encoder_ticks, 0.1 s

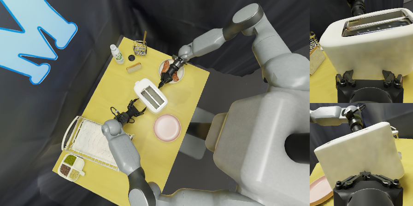R joints -8 28 -74 76 82 25 -52, 438 -134 116, 24 94 -23, 90 -30 -32, 0. L joints 0 -60 50 -57 -26 -20 66, 498 7 110, -22 -76 -61, -90 40 -18, 79. Camera 364 87 953, 6 -14 -99, -91 -41 0
1954,2366,1207,2914,2985,2336,1455,0,2050,1360,2620,1396,1757,1825,2804,79

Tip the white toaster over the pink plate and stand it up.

1960,2363,1211,2936,2983,2339,1451,0,2065,1381,2611,1336,1740,1836,2788,80
